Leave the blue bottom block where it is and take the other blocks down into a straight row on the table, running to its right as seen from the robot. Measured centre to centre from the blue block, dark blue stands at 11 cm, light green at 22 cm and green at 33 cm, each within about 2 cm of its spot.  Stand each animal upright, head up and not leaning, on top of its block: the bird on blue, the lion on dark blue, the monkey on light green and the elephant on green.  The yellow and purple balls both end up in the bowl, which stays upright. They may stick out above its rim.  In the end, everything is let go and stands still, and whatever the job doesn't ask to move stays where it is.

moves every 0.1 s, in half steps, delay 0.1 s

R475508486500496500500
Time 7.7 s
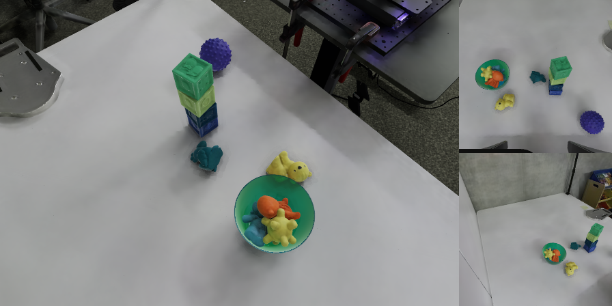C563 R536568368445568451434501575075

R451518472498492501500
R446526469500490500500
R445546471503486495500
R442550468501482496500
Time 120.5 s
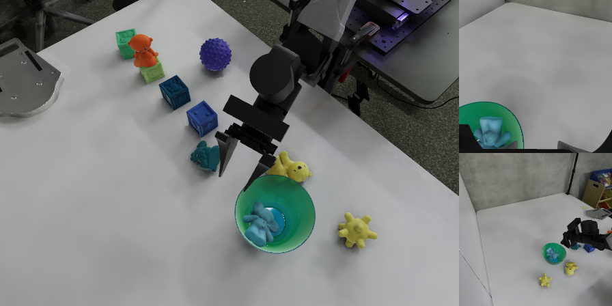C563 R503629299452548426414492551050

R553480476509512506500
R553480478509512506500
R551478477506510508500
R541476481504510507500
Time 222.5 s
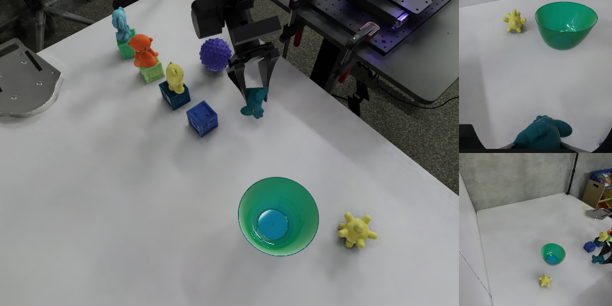C563 R516642359531555422407502465047

R505510487485494505500
R503508488491496504500
R504512493495496503500
R505516495
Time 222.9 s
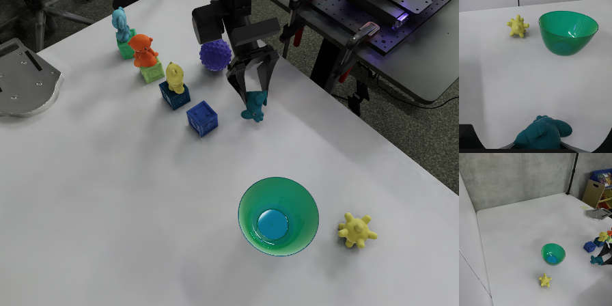C563 R516645358532549419407498462047

R503516495
R501510494
R501504494
R501498494
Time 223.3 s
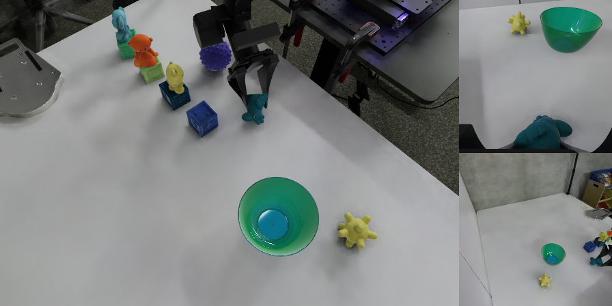C563 R517647358532549419408498462047

R499498494
R499498494
R501498496
hold
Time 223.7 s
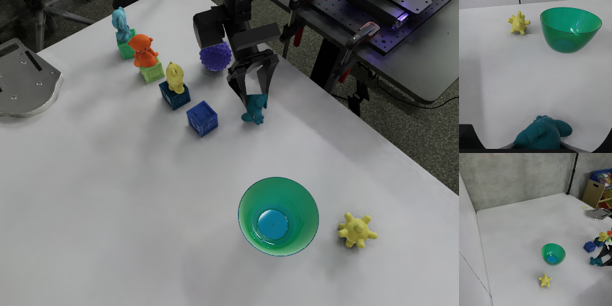C563 R516647358532549419408497462047

hold
hold
hold
R501506502498498501500
R501514504497496505500
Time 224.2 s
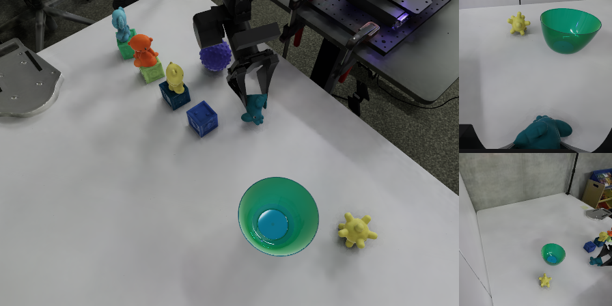C563 R516647358532548419408496461047

R501514504497496505500
R501518502
R501518502
R501518502
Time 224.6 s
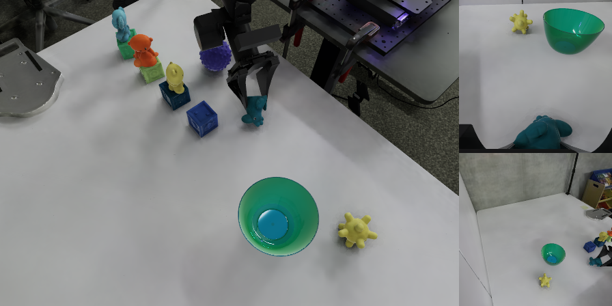C563 R516649357533548418409493459047

R501518502
R501516502
R500514502
R501512502
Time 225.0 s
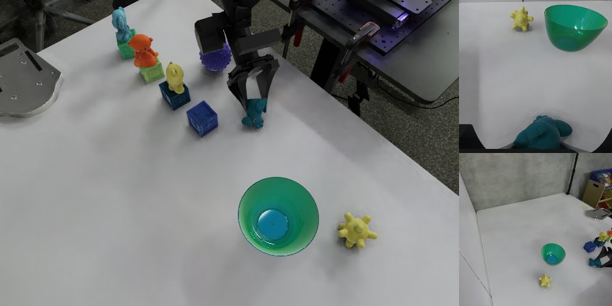C563 R516651358533548418409492459047

R500508502
R500506502
R500506502
R500506502
R500506502
R500506502
R500506502
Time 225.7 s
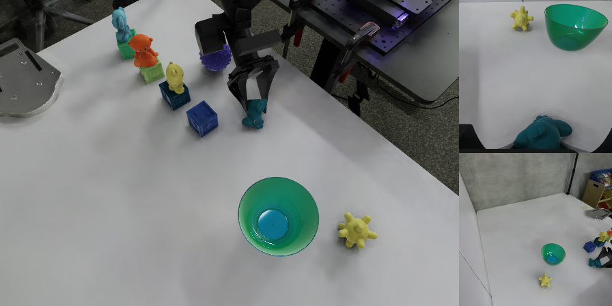C563 R516652358533547418409493459047

R500504502
R500504502
R500504502
R500504502
R500504502
R500504502
R498502501502500500524
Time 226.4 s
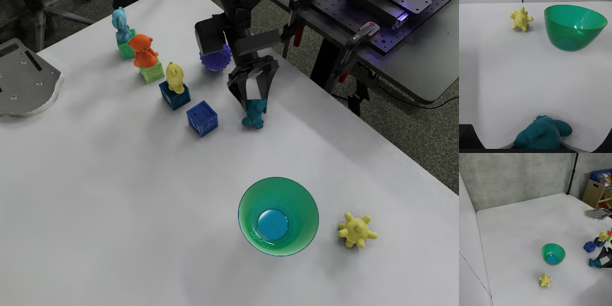C563 R516652358533547418409493460047

R498500501502500500524
R500498502502500500516
R498490500
R493482503
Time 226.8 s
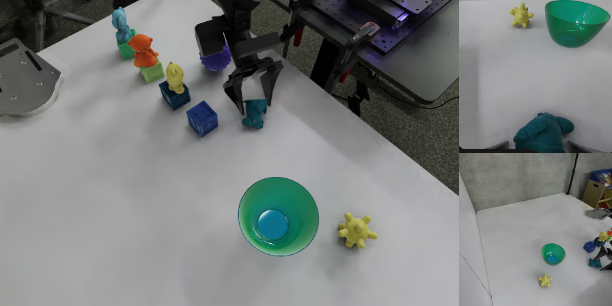C563 R516654358533548419409494459071

R490476506497500503500
R486470515
R481466526
R474460533497502505500
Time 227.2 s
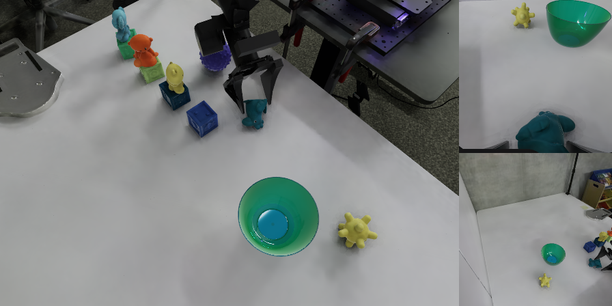C563 R517653360534548419409495459071

R468458529496500509500
R472460524496500509500
R475462519495498511500
R480464516496500509500
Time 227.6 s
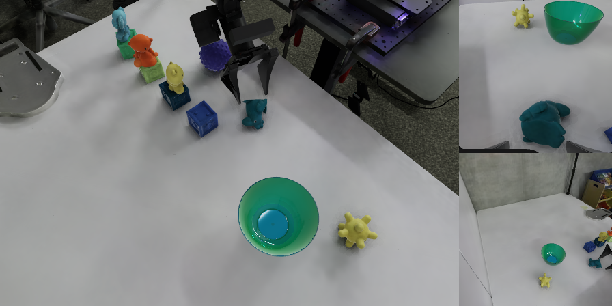C563 R514650365534548419409496460071

R480464514496500509500
R482464514496500507500
R481464510496500509500
R479464509496500509500
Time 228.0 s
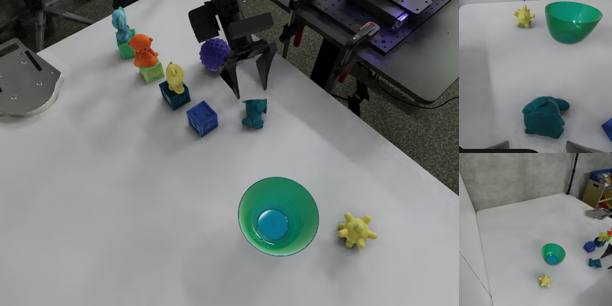C563 R514649368534548419409496459071

R481464512496500507500
R482464508496500507500
R481468504496500509500
R487472501496500507500
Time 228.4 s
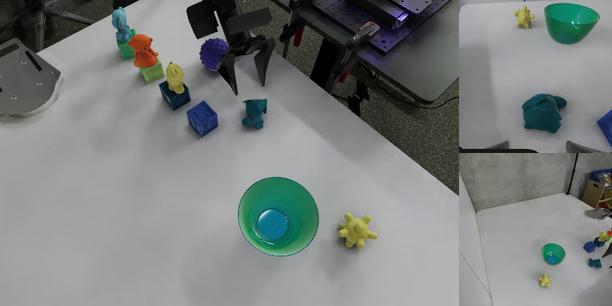C563 R513648369533548419409495459071

R490472500497500505500
R490472500
R488472499
R488474499497502505500
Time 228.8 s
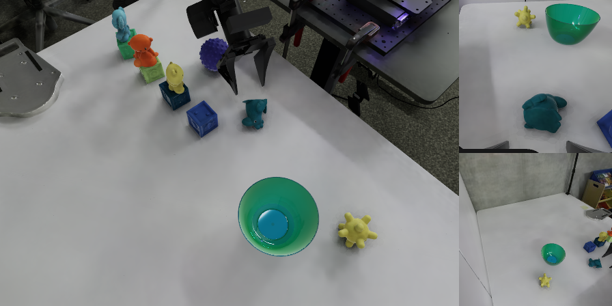C563 R513648369534548419409494459071

R488476497497502505500
R490476498
R493482496
R499490498
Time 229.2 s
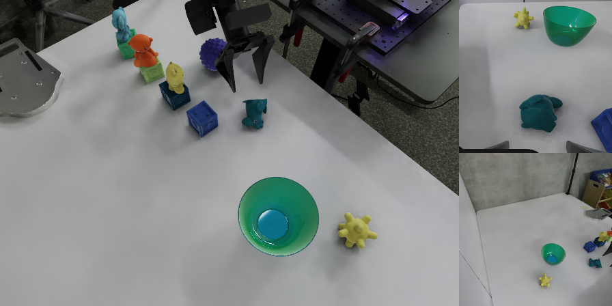C563 R511645369532548419409492459071

hold
R504502499
R504502499
R504502499
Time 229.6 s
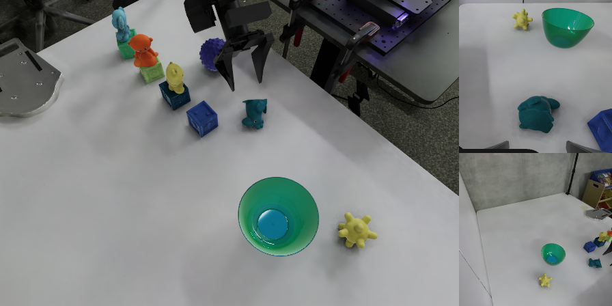C563 R511645369532548418409491459071

R506502499
R506502501
R506502501
R504502501
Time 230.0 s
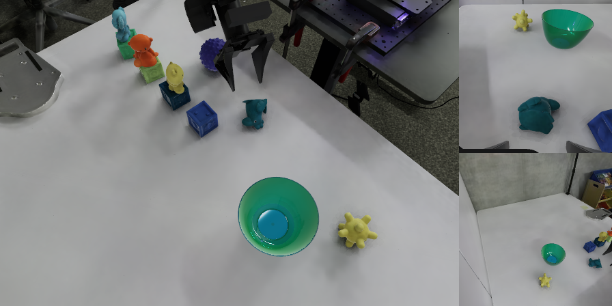C563 R511645369532548418409491459071

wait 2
R513488497515496495500
R524472495531492491500
R530466497543490492495
R527468492550488496495
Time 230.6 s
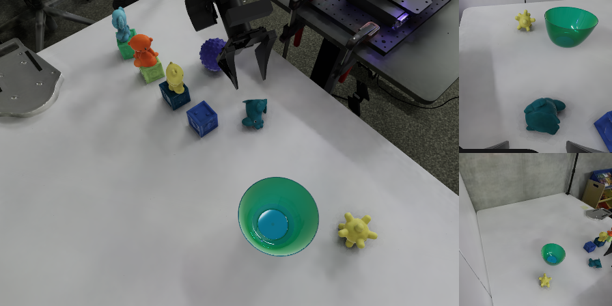C563 R514642370535551422409499458071

R521476497554488498500
R517482506556490499500
R512482511557492503500
R507480512558494508500
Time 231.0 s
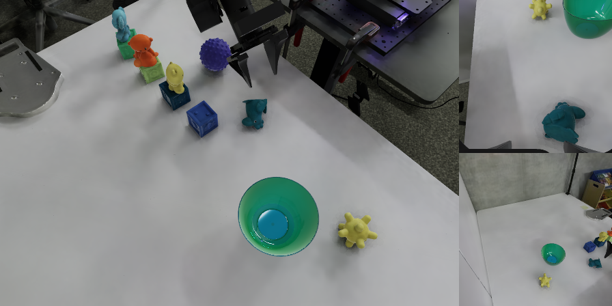C563 R520637368544566439413514453065

R504478511559496512500
R501476513558496514500
R497478514557498518500
R494478515557500520500
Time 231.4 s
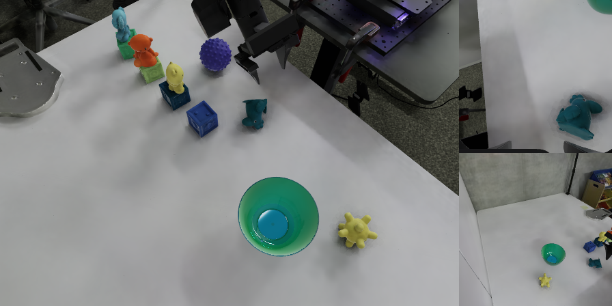C563 R524634369545580461414526455065

R489478514556500524500
R487476511555502527500
R482478508552502531500
R480478506552504533500
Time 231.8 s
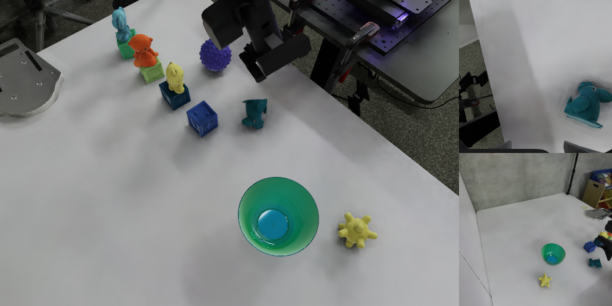C563 R526632370539591484413530461065

R475478502549504536500
R472482497546504540500
R472488495546506542500
R473494492545506544500
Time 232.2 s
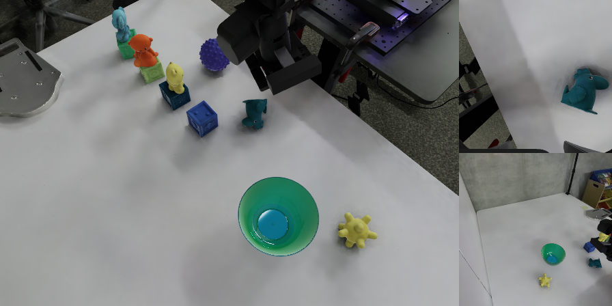C563 R525629369525597504409525468065

R474502488543506545500
R475514484541506545500
R477526482538508546500
R476530478536508548500
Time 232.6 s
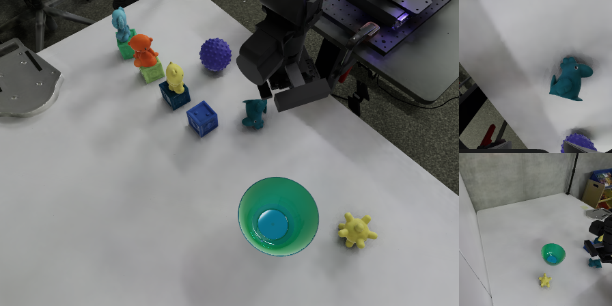C563 R524627366505598521404511473065

R478530472533506551500
R479530466528506554500
R482532463524504555500
R486532464521504550500
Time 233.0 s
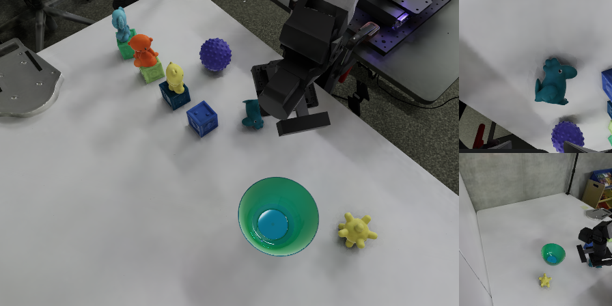C563 R522630361483592534404491475065

R488528474517504541500
R489528479513502534500
R490528483510502529500
R492530482509500525500
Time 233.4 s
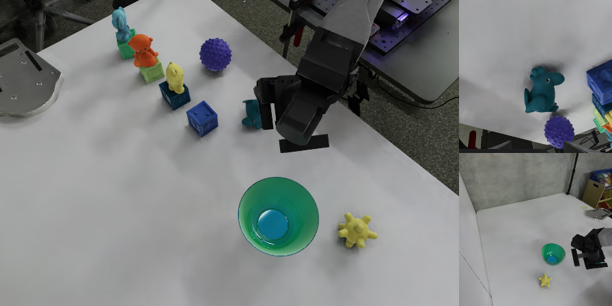C563 R521633358467586540406475475065

R496530481509500521500
R496532481508498518500
R496532481508498518500
R498530481508498518500
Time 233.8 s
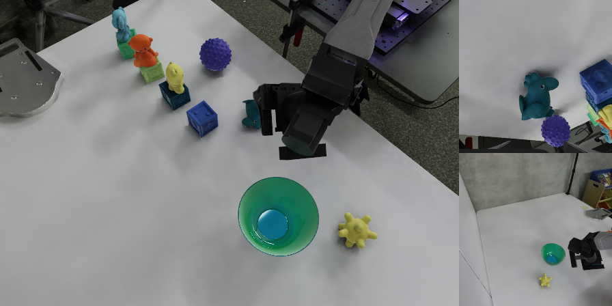C563 R521635356460582541409467476065

R499528485507498514500
R499524487506498510500
R498520491504498507500
R498522491505498505500
